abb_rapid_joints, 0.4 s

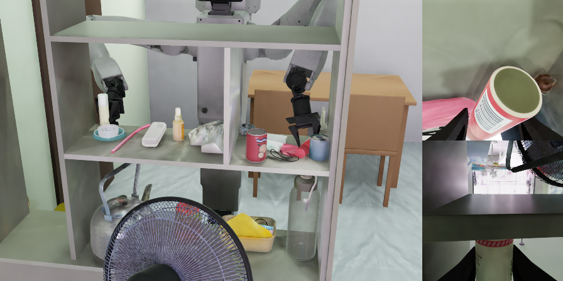R joints -61 -102 90 137 100 -12 30, 470 -368 433, 96 10 -24, -10 99 0, 33. L joints -30 144 6 -118 -38 -11 31, 586 348 427, 55 21 -81, 5 96 28, 49. Camera 2165 284 1066, -92 -14 -37, -16 99 0
T_ROB_R: MoveAbsJ [-61.1,-102.0,89.8,137.4,100.2,-11.6,30.4], vmax, fine, tool0;
T_ROB_R: g_MoveTo 33.4;
T_ROB_L: MoveAbsJ [-29.8,144.4,6.1,-118.0,-38.5,-11.2,31.2], vmax, fine, tool0;
T_ROB_L: g_MoveTo 49.3;

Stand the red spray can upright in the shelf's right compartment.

T_ROB_R: MoveAbsJ [-61.0,-101.8,90.0,137.3,100.4,-11.7,30.4], vmax, fine, tool0;
T_ROB_R: g_MoveTo 21.9;
T_ROB_L: MoveAbsJ [-30.3,144.8,6.9,-118.0,-37.8,-10.9,31.6], vmax, fine, tool0;
T_ROB_L: g_MoveTo 22.1;
